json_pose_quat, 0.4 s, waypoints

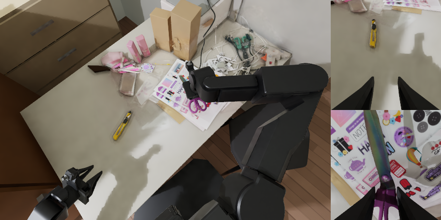R 481 -354 64, 15 -2 -99, -35 -93 -3, 34. L 469 129 97, 30 -73 -61, -93 -37 0, 38. Base. Camera 260 -96 722, 34 -17 -92, -62 -78 -9
{"right": {"position": [0.481, -0.354, 0.064], "rotation": [0.003, -0.980, 0.181, -0.078], "gripper": 0.034}, "left": {"position": [0.469, 0.129, 0.097], "rotation": [0.245, 0.744, -0.503, 0.364], "gripper": 0.038}, "base": [0.000, 0.000, 0.000]}

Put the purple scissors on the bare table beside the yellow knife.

{"right": {"position": [0.487, -0.298, 0.061], "rotation": [0.022, -0.997, -0.035, -0.070], "gripper": 0.000}, "left": {"position": [0.469, 0.129, 0.096]}}
